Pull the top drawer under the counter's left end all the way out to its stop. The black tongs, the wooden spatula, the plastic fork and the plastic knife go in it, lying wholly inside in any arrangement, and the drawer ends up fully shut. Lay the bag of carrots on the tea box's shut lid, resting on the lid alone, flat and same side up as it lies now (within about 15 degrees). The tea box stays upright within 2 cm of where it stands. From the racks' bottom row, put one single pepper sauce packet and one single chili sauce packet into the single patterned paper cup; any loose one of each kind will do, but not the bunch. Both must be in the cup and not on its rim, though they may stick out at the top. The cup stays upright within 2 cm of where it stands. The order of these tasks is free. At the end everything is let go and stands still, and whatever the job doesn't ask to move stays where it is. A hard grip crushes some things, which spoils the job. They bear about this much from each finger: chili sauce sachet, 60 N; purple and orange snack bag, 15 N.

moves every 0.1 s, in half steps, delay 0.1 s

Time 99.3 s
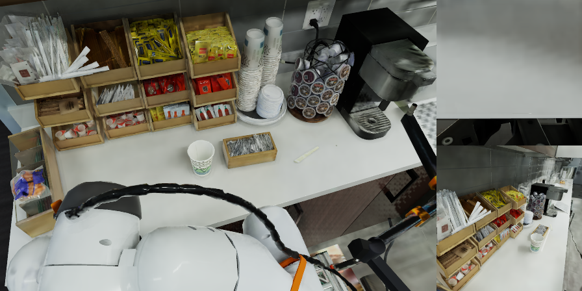C553 R420761313497598521595496530032e465599278

R462488500504498510500
R477496496503498506500
R492502497
hold
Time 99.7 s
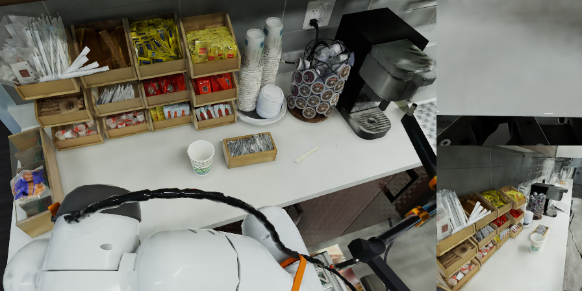C553 R415759314493597523595500530035e465599277

R501504501
hold
hold
hold
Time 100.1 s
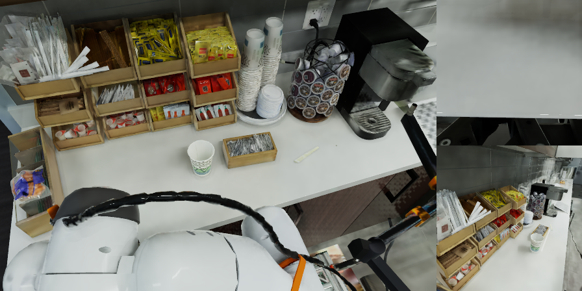C553 R415760314493597523595500531035e465600276

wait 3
R505476487489500497500
R508456476479500495500
R513414466466500490500
R518374464457500486500
R518324475464498487500
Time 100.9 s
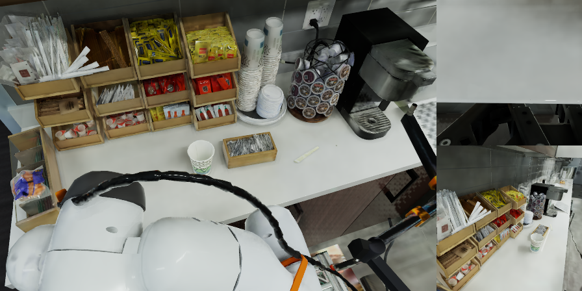C553 R414757310495599516596500529035e468595283

R522290485471498492500
R552292515480510496500
R585310533483524499500
R621346565486542502500
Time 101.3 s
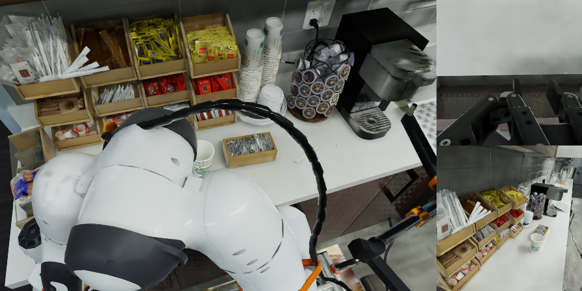C553 R413732312498600503597501525035e484578295

R641374587484554504500
R654392597484566507500
R655400602486574508500
R648412589487580507500
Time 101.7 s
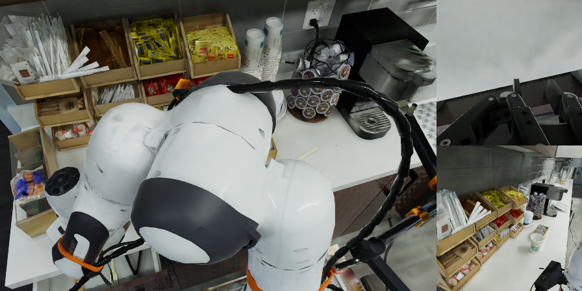C553 R429715328496600499600504498035e505567298

R639420573488582508500
R624436551491584505500
R613450537493584504500
R607460529494584503500
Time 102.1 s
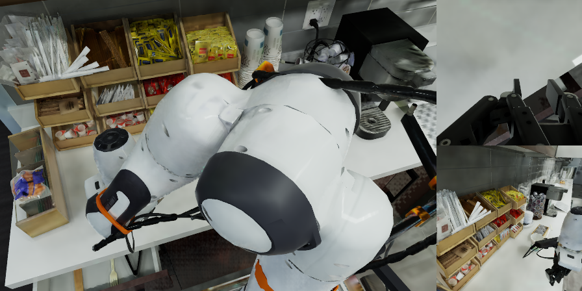C553 R445706342493600498592506462035e521562298

R602468531496584501500
R601470532497584500500
R601472532497584500500
R601472532499584499500
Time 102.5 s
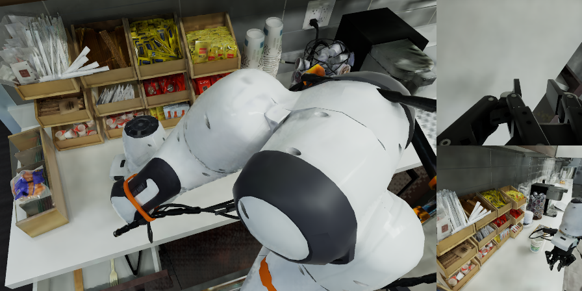C553 R459703349492600500567505426035e532561294

R599472533499584499500
R598472532499584499500
R596472533499584499500
R596472533499584499500
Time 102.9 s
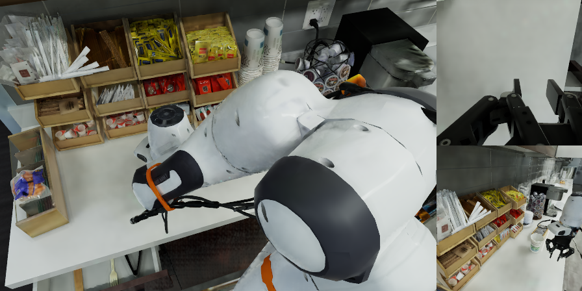C553 R474700358493600503524504403035e538560289

R596474533499584499500
R597476530499584496500
R598480529499582496500
R600484525499582496500
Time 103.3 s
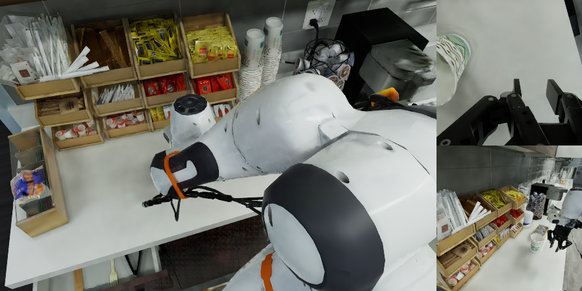C553 R487698365495600505481504402035e540560285

R601486523499584499500
R605492519499584499500
R606494516499584499500
R607498512497584497500
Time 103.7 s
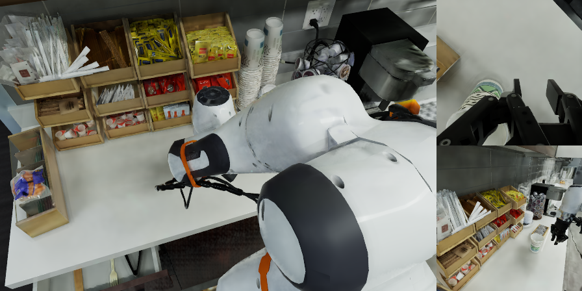C553 R499697371498600505445503416035e540561282

R606500511497584497500
R607502509497584497500
R607504509497584497500e495500494
R606506511496584498500e494500503
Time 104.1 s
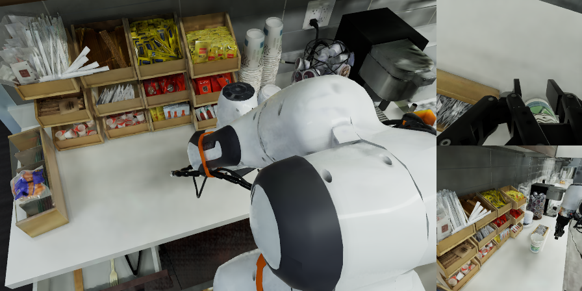C553 R514697375500600505415503447035e538561281

R604508512496584498500
R606510516497584500500
R605510522497584500500
R608512528497584500500
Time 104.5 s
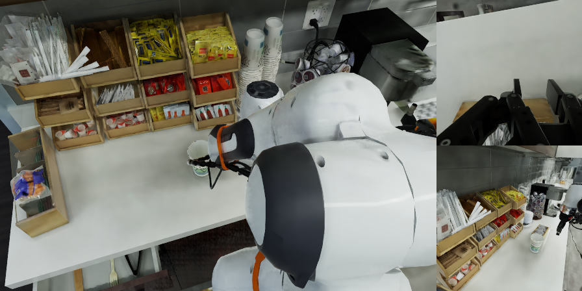C553 R529698377502600504401503488035e538560282

R608514534497584500500
R614522549497584500500
R621530562496584501500
R631542585496584504500
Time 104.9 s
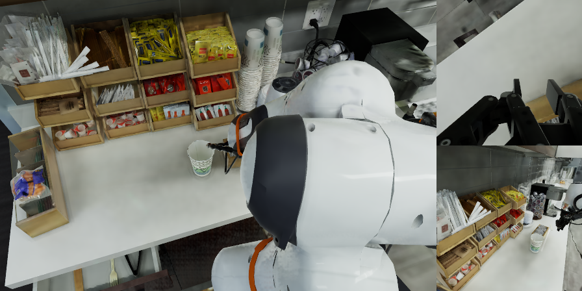C553 R547699382503600503407502536035e537561289

R638554601496584504500
R632570609496576507500
R623582612496568507500
R596592600496546507500
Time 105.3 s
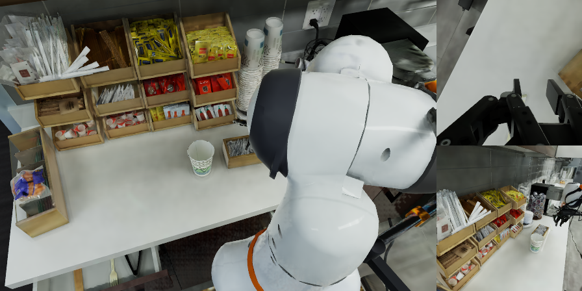C553 R567704394502600501429501570035e540563307

R572598586497528506500
R539574559498514504500
R516548537498506504500
R501522521
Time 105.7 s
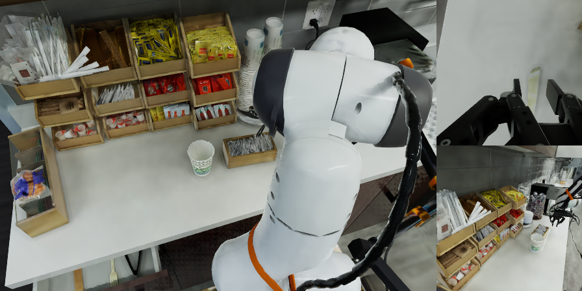C553 R578716404502600499441502581035e543570326

R494502514
R490496510503500506500
R490496507503500506500
R491498503
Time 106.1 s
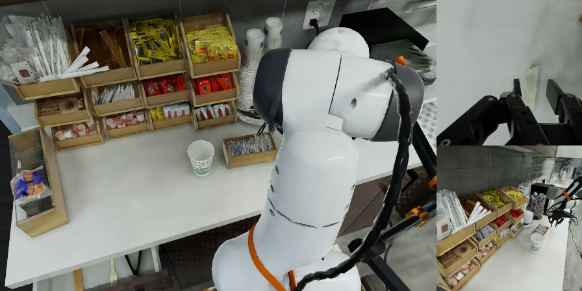C553 R579718406502600499442502582035e543572329

R496498498
hold
hold
hold
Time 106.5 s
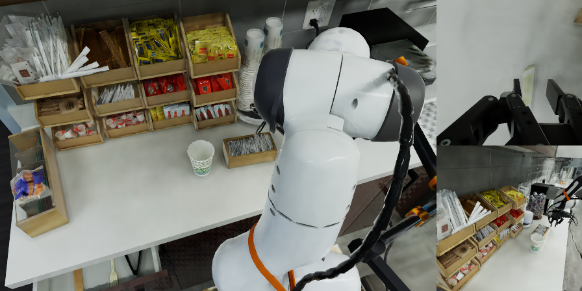C553 R578718407500600500442500581035e544572329

R497498497
R497498497
R497498497
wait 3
R500514497499498501492
R503530497499494501492
R503542497500494500494
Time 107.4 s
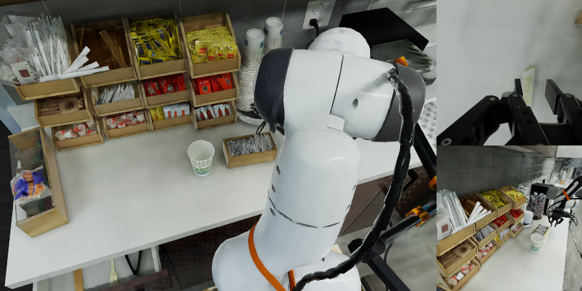C553 R578718407500600500441500581029e544573329

R506552497
R507552502
R508548506
R508538509
